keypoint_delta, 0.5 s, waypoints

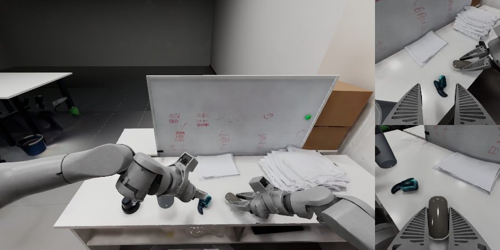R 218 654 397, -46 74 49, 73 0 68, 49. L 34 531 372, 40 80 45, 75 0 -66, 80. Base. Camera 686, 0 53 85, 100 0 0

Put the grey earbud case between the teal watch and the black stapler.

R500509499477501480526500524 L500500500503500497497500503 B500500500
